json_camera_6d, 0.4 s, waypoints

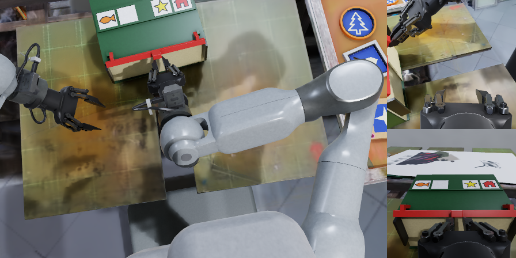R -90 -181 1053, -24 -67 70, 96 -27 7, 19. L -239 -30 1030, 64 26 72, -14 96 -23, 60. Camera 1153, 0 -24 -97
{"right": {"position": [-0.090, -0.181, 1.053], "rotation": [-0.144, -0.690, -0.709, 0.960, -0.271, 0.068], "gripper": 0.019}, "left": {"position": [-0.239, -0.030, 1.030], "rotation": [0.756, -0.052, -0.652, -0.135, 0.963, -0.233], "gripper": 0.060}}

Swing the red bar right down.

{"right": {"position": [-0.092, -0.178, 1.057], "rotation": [-0.139, -0.678, -0.722, 0.959, -0.274, 0.073], "gripper": 0.008}, "left": {"position": [-0.239, -0.030, 1.030], "rotation": [0.757, -0.051, -0.652, -0.135, 0.963, -0.232], "gripper": 0.060}}
